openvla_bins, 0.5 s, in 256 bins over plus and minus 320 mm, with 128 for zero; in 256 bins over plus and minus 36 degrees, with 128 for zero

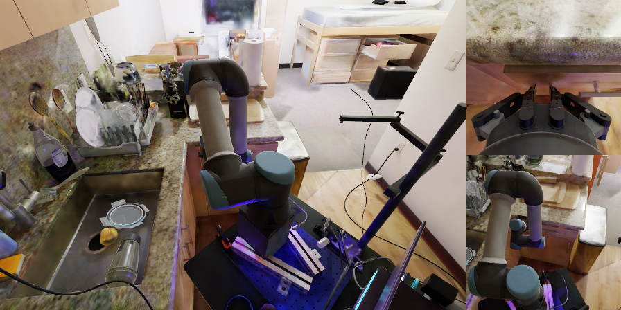R -130 13 1263, -6 27 96, 99 -7 8, 30. Camera 882, 0 -77 -64

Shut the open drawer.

127 122 135 133 129 129 89
